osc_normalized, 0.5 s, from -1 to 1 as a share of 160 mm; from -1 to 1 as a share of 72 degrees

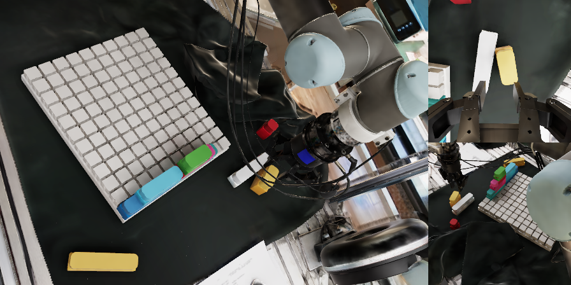R 710 150 109, 1 0 -100, 91 41 1, 40. Camera 775 -386 768, -21 52 -83, 40 82 41

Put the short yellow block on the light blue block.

[0.006, 0.015, -0.053, 0.001, -0.001, 0.011, 0.06]
